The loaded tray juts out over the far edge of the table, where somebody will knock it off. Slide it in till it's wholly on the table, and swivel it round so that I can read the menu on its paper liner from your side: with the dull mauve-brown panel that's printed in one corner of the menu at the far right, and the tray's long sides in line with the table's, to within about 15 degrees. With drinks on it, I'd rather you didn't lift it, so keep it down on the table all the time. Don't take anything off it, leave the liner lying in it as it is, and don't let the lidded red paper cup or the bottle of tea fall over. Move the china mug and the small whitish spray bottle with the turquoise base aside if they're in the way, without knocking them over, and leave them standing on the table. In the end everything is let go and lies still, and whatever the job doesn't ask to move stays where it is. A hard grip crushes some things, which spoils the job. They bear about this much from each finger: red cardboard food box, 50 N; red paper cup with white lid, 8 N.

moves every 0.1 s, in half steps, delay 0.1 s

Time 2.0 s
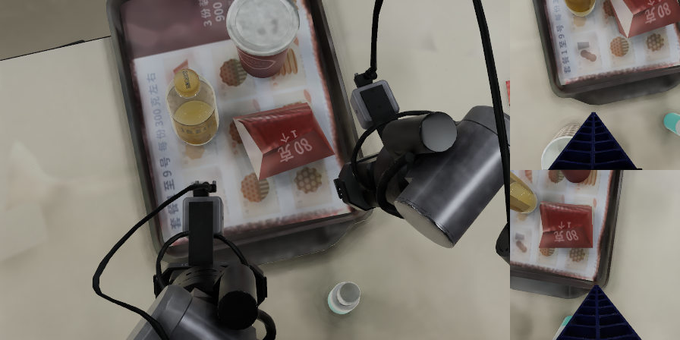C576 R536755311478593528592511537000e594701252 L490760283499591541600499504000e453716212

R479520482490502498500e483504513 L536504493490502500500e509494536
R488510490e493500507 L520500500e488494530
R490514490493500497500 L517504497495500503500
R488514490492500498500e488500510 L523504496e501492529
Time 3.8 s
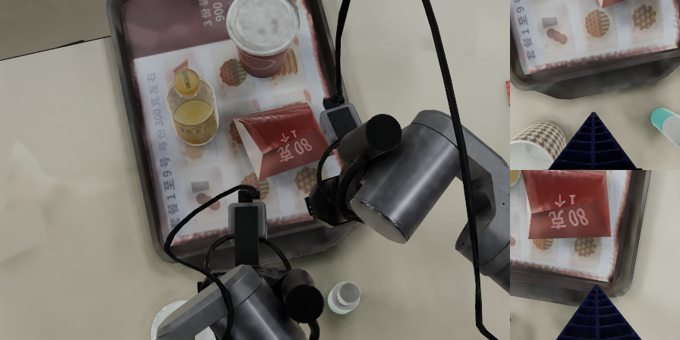C576 R529770306481597517593512534000e588702255 L502770281499595532600500504000e452713224

R511540484 L494538511
R518520479 L493520517
R512506480498498498500 L489506516498498502500e481484535
R501502482 L486502511e474480540
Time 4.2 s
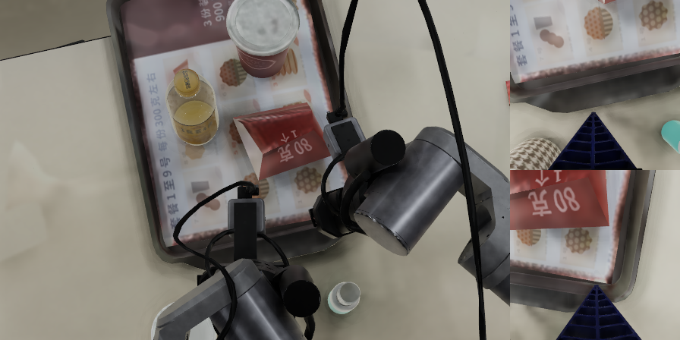C576 R531776303481597516593512534000e589703252 L501776283499595532600500504000e449712226

R487500481494500499500 L475498514496500501500
R480502476490500498500 L470500508490498498500
R471502468487500495500 L457500514488496498500
R469504461485500495500 L450500519488496498500e462478527
